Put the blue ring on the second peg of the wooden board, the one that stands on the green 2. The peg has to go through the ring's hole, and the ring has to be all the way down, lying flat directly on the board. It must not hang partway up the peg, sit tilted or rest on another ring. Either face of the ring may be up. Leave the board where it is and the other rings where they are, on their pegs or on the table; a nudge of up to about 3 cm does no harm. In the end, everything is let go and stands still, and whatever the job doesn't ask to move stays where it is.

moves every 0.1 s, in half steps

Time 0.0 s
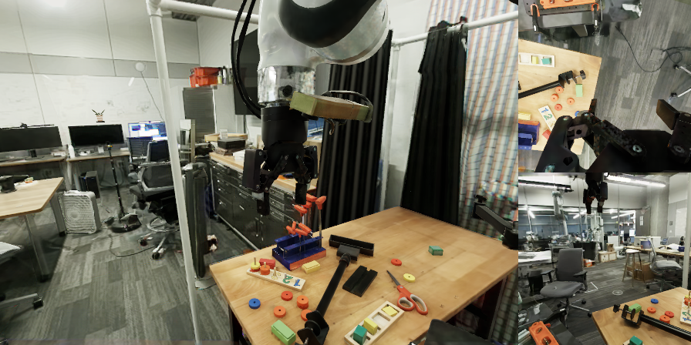C514 R507544347499600490424493435080e612462293

R497514515500500500475
R492530533500500500475
R486558565502500499477
R483584594504500500487
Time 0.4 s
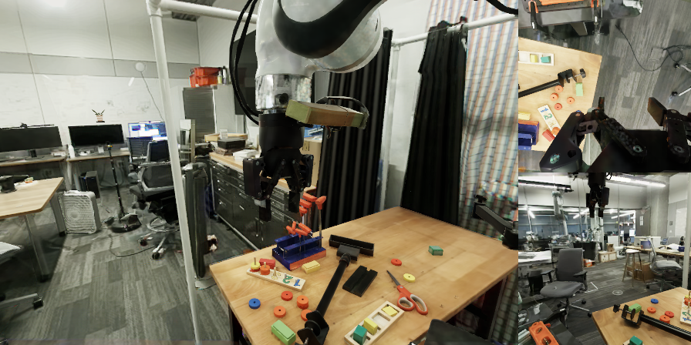C514 R506548350499600491423493436058e609462295

R480610620504498500495
R476626633
R474634639504496498500
R473636640505496497500
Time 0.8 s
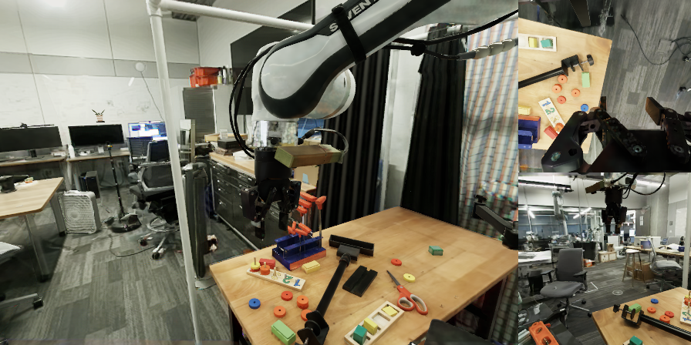C514 R503566368499600493423494436056e598461306

R469636637505496497500
R465634637504496498500
R462636636504496498500
R462638636504496498500
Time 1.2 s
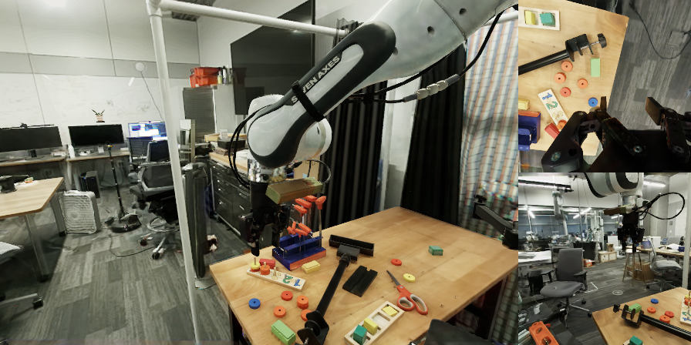C514 R500586385499600495423496436056e584465321

R463644634505496497500
R463648629506496499500
R465656621506496499500
R467660616504496500500
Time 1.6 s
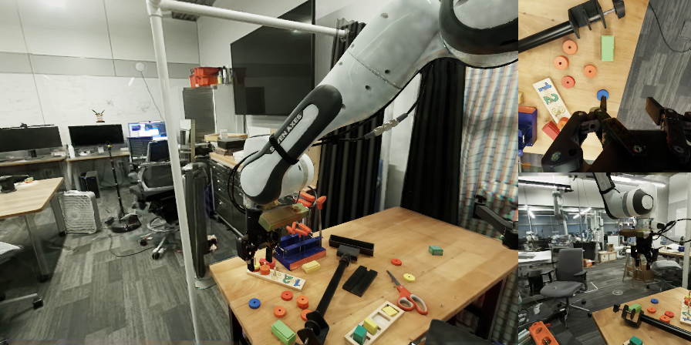C514 R497608401500600497423498436056e571476337

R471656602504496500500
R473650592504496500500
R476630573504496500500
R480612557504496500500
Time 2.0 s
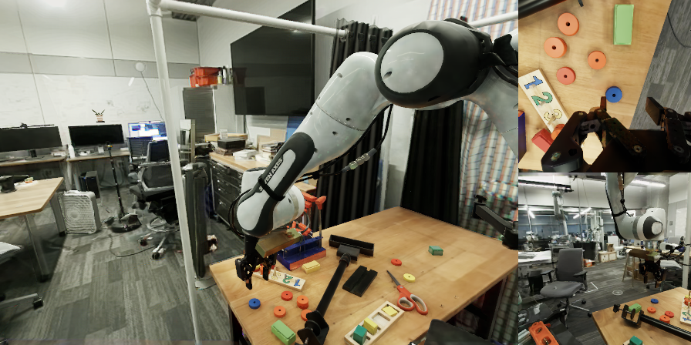C514 R494630411500600497423498437056e561489349

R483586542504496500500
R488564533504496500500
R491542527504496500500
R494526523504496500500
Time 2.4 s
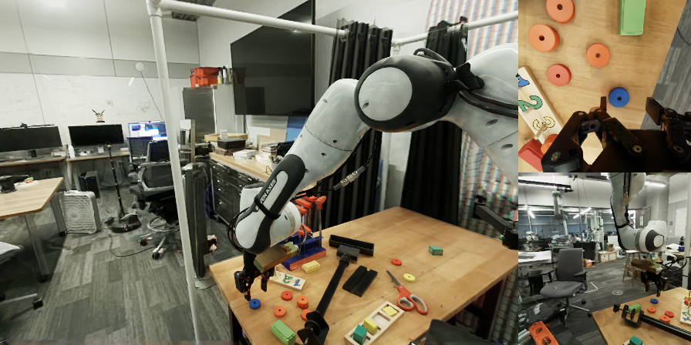C514 R493641414500600498423499437056e557497354

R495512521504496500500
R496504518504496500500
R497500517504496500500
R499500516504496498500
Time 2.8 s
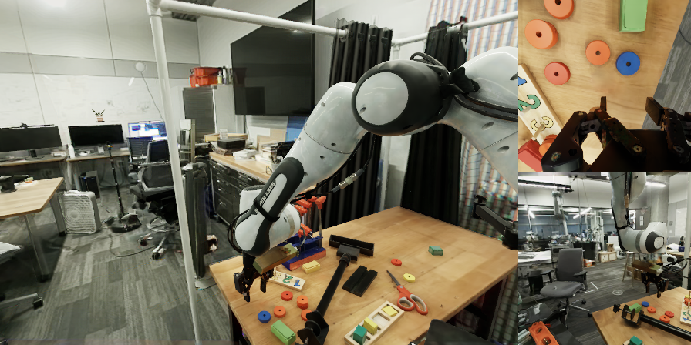C514 R492642414500600498423499436056e557498355

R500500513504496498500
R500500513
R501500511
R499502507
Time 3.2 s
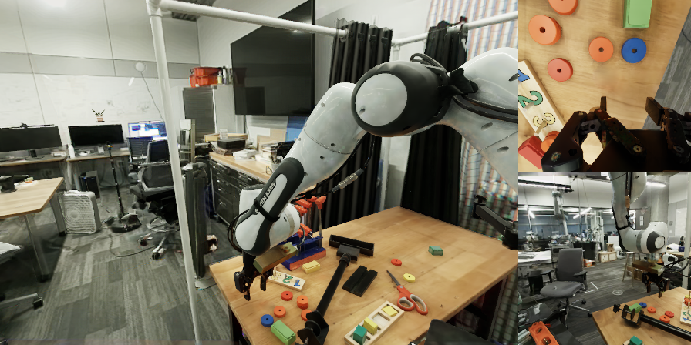C514 R493641416500600500424500436056e557499355

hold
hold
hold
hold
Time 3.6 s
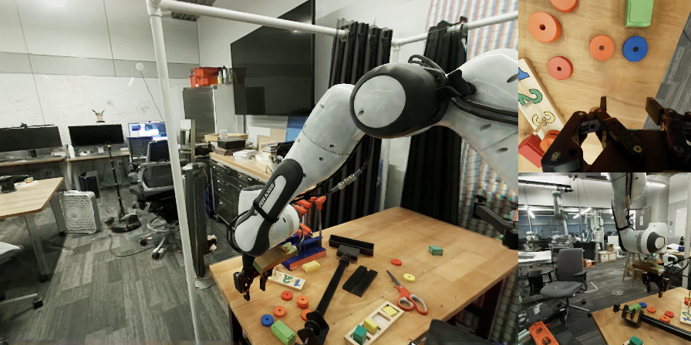C514 R492642416500600500424500435056e556499355

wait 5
R509498487500484500493
R514496475500468500493
R521496462500456500494
R524494450498452501500
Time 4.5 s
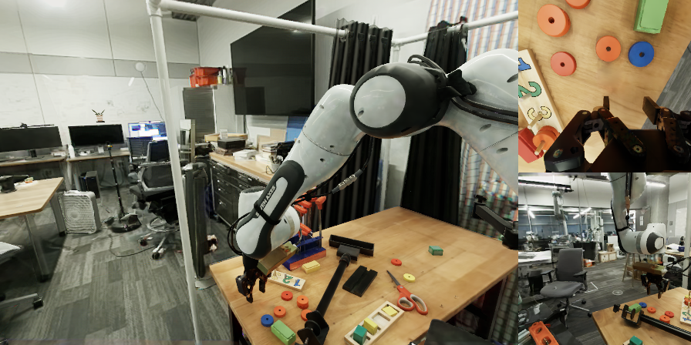C514 R493643415502600501435502424048e556499355

R525490444497448504500
R527484443497448504500
R530482444498448505500
R532482443498448505500
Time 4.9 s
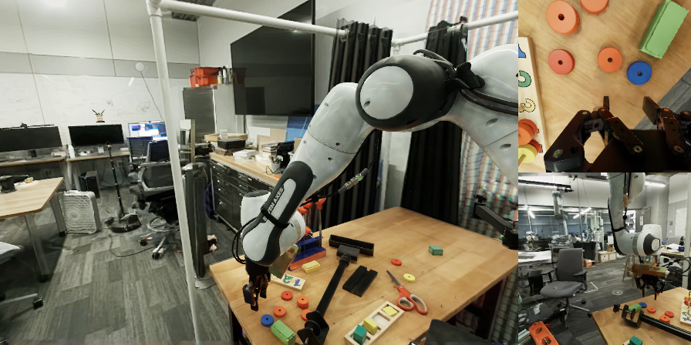C514 R496644409502600500457501410048e558497355

R530490444498448505500
R529498447500446504500
R523506457500462504500
R517510467500478504500
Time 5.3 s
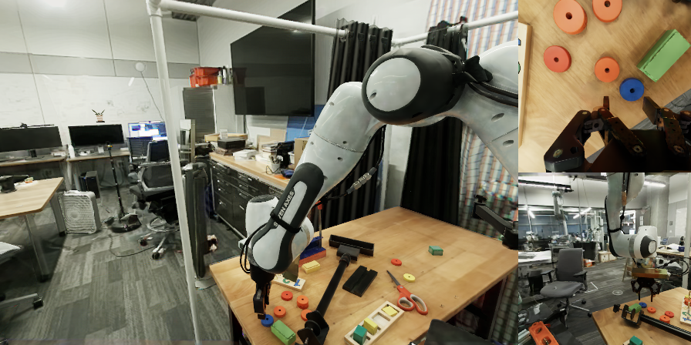C514 R499646403502600500479501402048e560495355

R511510474498490505500
R506506481498496505500
R503508487
R499510489
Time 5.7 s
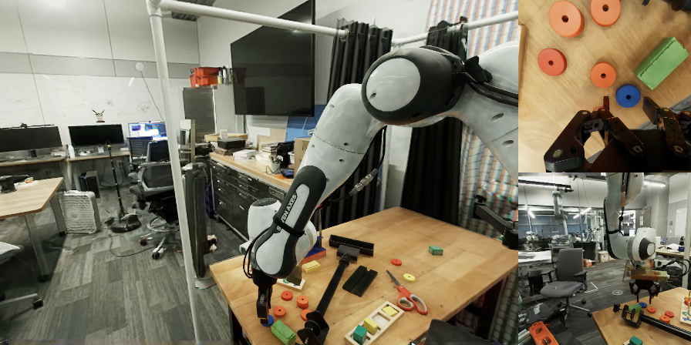C514 R500647402502600500482501402048e560495355

R500514491
R498518492
R499518494
R497512495
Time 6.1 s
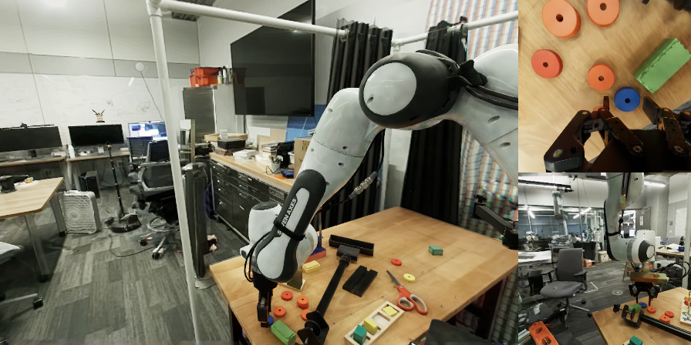C514 R501650401502600500482500402048e560496356

R496506497
hold
R496498500
R496498500
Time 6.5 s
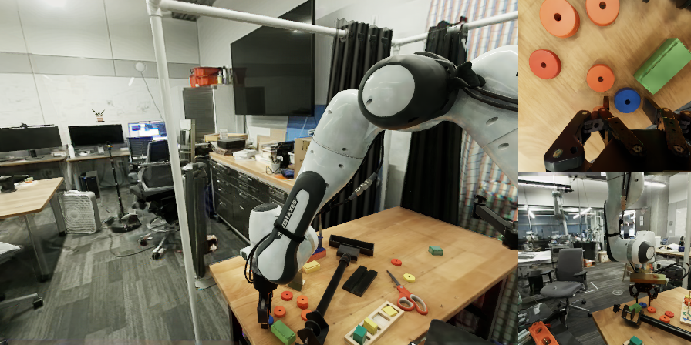C514 R501650401501600500482500402048e560497356

hold
R498500496
R499500494
R502500495
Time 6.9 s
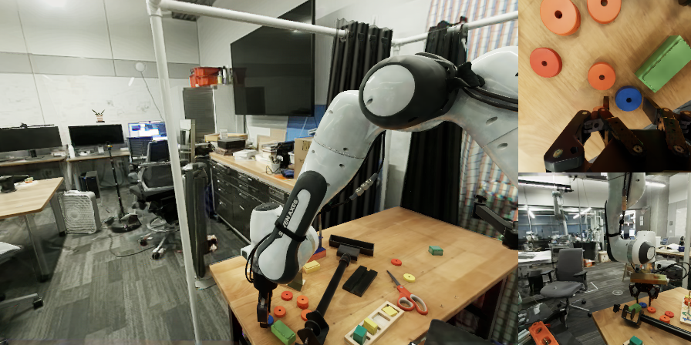C514 R500650401500600500482500402048e561497357

R502500495
R503500496
hold
hold
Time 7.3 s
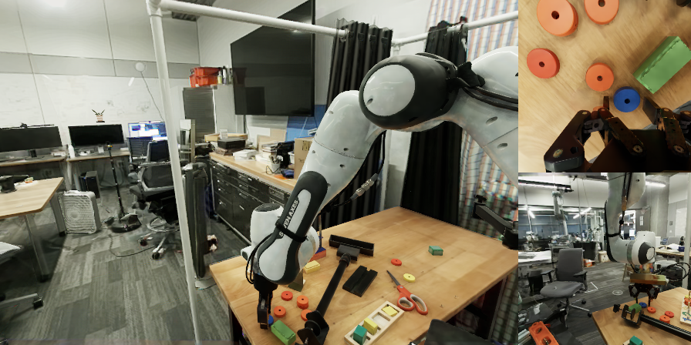C514 R500651401500600500482500402048e561497357

hold
R500498500502500499460
R500498500502500499460
R500498500502500499460
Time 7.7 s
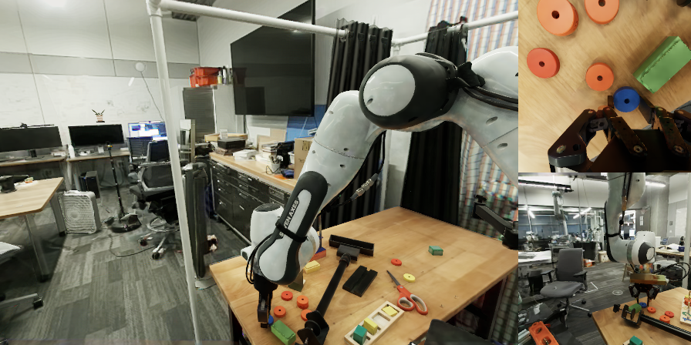C514 R500651401500600500483500402037e561497357

R502498499499500498462
R502498499499500498463
R502498499499500498463
hold
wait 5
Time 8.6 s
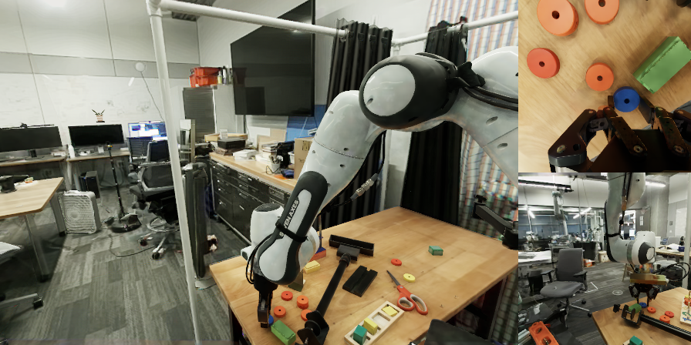C514 R500651401500600500483500402037e561497357

hold
hold
hold
hold
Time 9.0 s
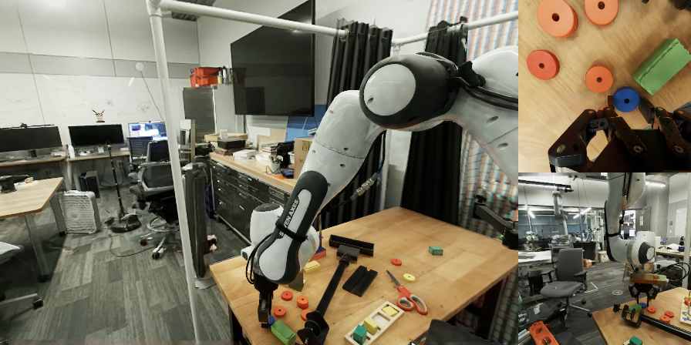C514 R500650400501600499483500402037e561497357

R496498502
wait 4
R507470519500508500490
R513440534500514500490
R523428558500518500490
R532428576501520502490
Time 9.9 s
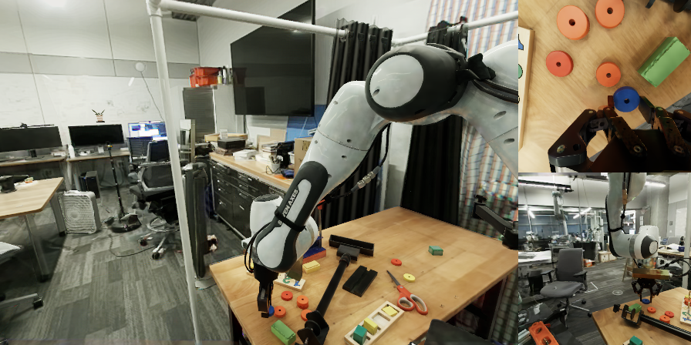C514 R501643406501600500478500402037e563494356

R533446569501518502490
R536466571499518503490
R535480572498516501490
R529490566496514502490
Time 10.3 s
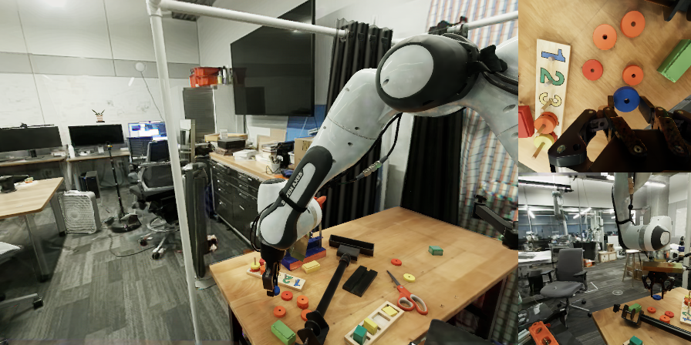C514 R507636416501600501469501405037e568491357

R529494575496514502490
R530500581497514504490
R526506577499512503490
R527518583499512503490
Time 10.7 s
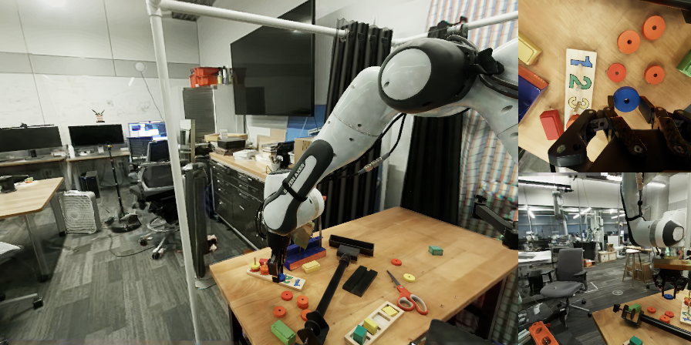C514 R512633427501600501462502407037e570492359

R525528579496512502490
R520532575496510502490
R514530558497508504490
R509536549497506504490
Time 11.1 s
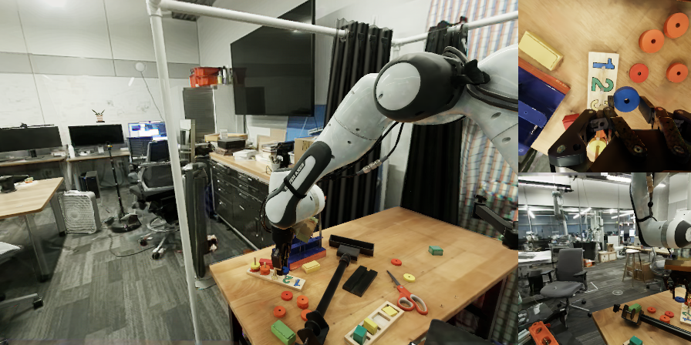C514 R516634436502600501457501410037e571495363

R506540538497506504490
R506542533497504504490
R505542531499504503490
R506538529
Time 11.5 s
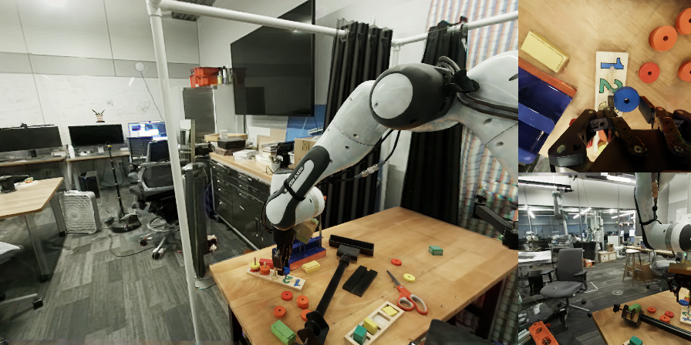C514 R517637439502600500455501411037e571498365

R505536527499504503490
R505532527
R504532525499504503490
R504530525499504503490
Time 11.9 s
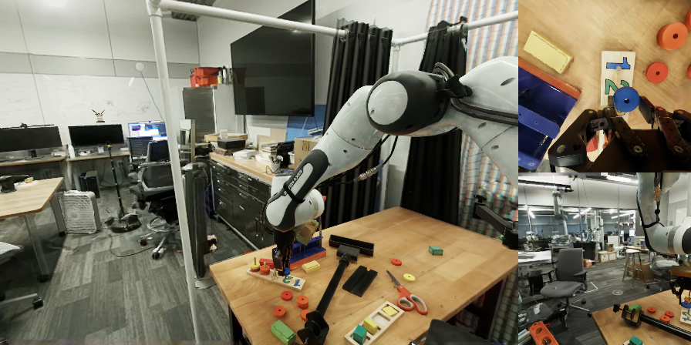C514 R517640442502600501454501411037e570500366

R503528519
R503524514
R501522511
R501520511
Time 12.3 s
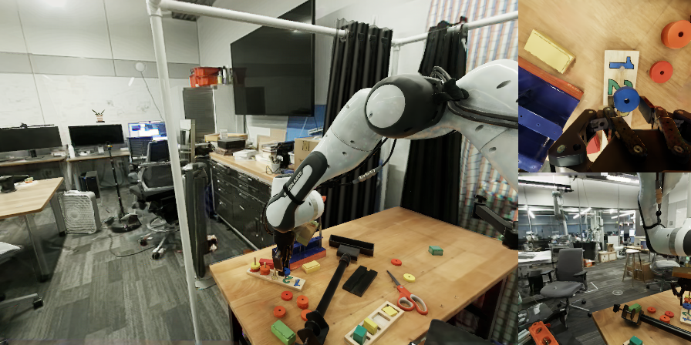C514 R517641443502600501454501411037e570502367

R503518510
R502518508
R502516508
R501512506
